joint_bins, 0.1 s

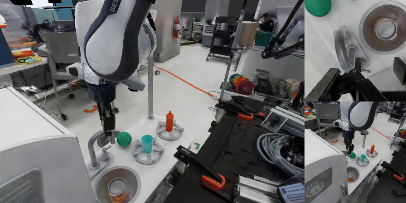R joints 4 48 9 -107 -14 158 -40, 611 149 222, 5 3 -100, -89 46 -3, 50. Camera 240 375 568, 54 -66 -52, -77 -63 0

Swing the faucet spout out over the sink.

126 141 130 155 125 111 109 24
